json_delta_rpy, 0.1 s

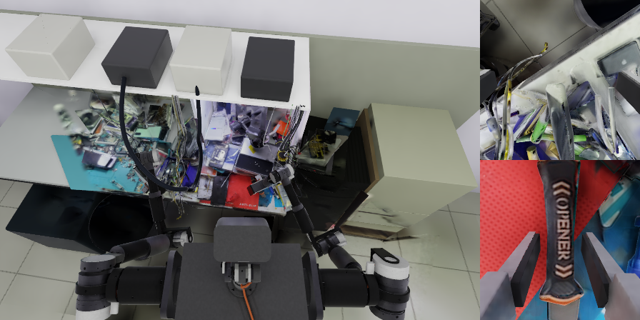R 511 -86 32, 29 16 -94, 46 -89 0, 28. L 464 423 76, -2 0 -100, 66 75 -1, 82. Camera -85 6 1244, 53 0 -84, 1 -100 0

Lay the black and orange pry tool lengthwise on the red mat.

{"right": {"position": {"x": -1.5, "y": 3.1, "z": -0.7}, "rotation": {"roll": 0.0, "pitch": 0.2, "yaw": -0.8}, "grip": 0.20}}
